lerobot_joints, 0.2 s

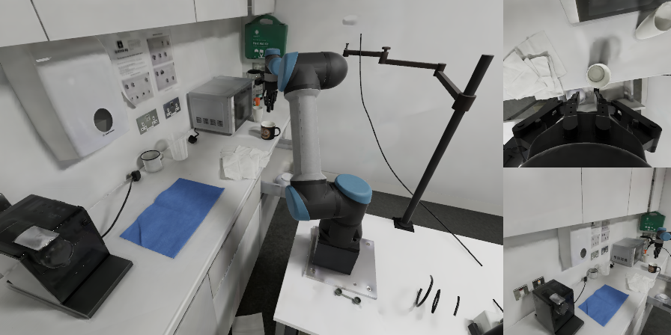R joints -244 -55 64 -99 -90 -54, 444 -596 211, -1 0 -100, -17 -99 0, 32. Camera 112 657 707, 27 -77 -58, -94 -33 0
{"j1.pos": -243.6, "j2.pos": -54.9, "j3.pos": 63.7, "j4.pos": -98.5, "j5.pos": -90.1, "j6.pos": -53.9, "grip.pos": 38}

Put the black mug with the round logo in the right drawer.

{"j1.pos": -243.4, "j2.pos": -54.1, "j3.pos": 64.7, "j4.pos": -100.3, "j5.pos": -90.1, "j6.pos": -55.1, "grip.pos": 38}
